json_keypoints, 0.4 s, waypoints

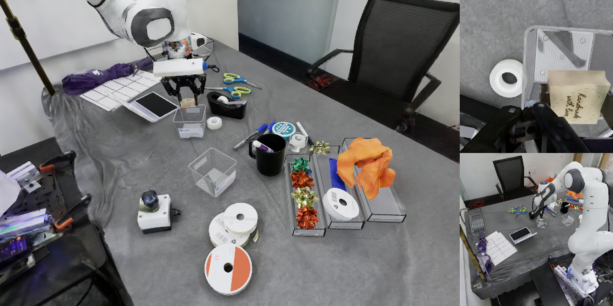R 587 17 120, 3 1 -100, -81 59 -2, 48. Camera 267 -716 612, 39 62 -68, 82 -58 -5
{"arm": {"points": [584.0, 15.5, 240.1, 614.9, -3.1, 120.6, 559.8, 36.9, 119.6]}}

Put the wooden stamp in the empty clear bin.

{"arm": {"points": [581.6, 12.0, 218.1, 592.1, 3.5, 98.0, 570.3, 20.5, 98.1]}}
